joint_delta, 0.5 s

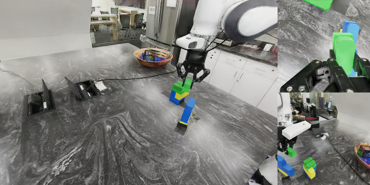R joints 56 -23 -48 -129 -17 112 -81, 472 19 185, 1 1 -100, -99 -11 -1, 31. Camera 385 574 497, 43 -69 -58, -83 -55 4

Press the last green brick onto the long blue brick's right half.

R446435520407448526549470
